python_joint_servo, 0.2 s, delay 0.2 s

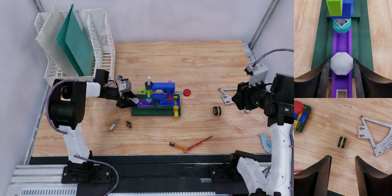R joints -16 45 56 -51 -27 -23, 228 -300 240, 78 26 -58, 34 -94 4, 38. L joints -8 107 54 -10 70 64, 329 110 55, 2 -95 -31, -100 -1 -3, 34. Camera -200 51 920, 53 0 -85, -1 -100 -1
right.servo_j([-0.273, 0.778, 0.981, -0.896, -0.474, -0.409])
right.gripper.move(0.038)
left.servo_j([-0.139, 1.872, 0.944, -0.174, 1.215, 1.121])
left.gripper.move(0.034)

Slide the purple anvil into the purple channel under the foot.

left.servo_j([-0.161, 1.885, 0.941, -0.100, 1.225, 1.064])
left.gripper.move(0.000)
